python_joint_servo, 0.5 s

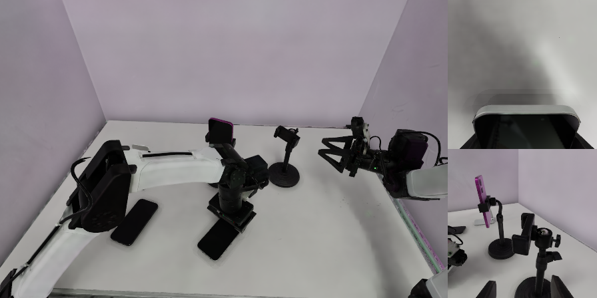R joints -4 95 39 48 -66 -7, 382 -270 203, 46 89 -6, 89 -46 0, 47. L joints -60 137 118 -66 0 -23, 247 -17 36, 6 -5 -100, -61 -80 1, 71. Camera -152 -2 645, 76 2 -65, 3 -100 1
right.servo_j([-0.065, 1.665, 0.689, 0.841, -1.149, -0.119])
right.gripper.move(0.047)
left.servo_j([-1.039, 2.398, 2.056, -1.156, -0.008, -0.406])
left.gripper.move(0.071)

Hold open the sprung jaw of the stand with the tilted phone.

right.servo_j([-0.065, 1.665, 0.691, 0.841, -1.149, -0.119])
right.gripper.move(0.048)
left.servo_j([-1.026, 2.416, 2.000, -1.177, 0.012, -0.429])
left.gripper.move(0.030)
